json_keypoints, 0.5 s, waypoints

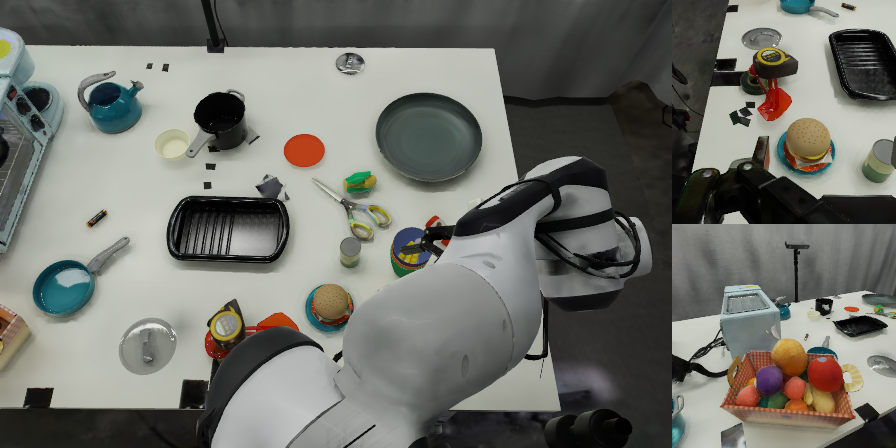R 374 -437 211, 32 79 -52, 93 -37 1, 87. Camera 135 -248 974, 43 -14 -89, -31 -95 0
{"arm": {"points": [334.9, -531.7, 273.5, 323.8, -416.8, 210.6, 423.4, -457.0, 211.3]}}

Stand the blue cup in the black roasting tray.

{"arm": {"points": [301.8, -611.1, 192.1, 350.8, -494.1, 157.5, 422.9, -573.6, 157.1]}}
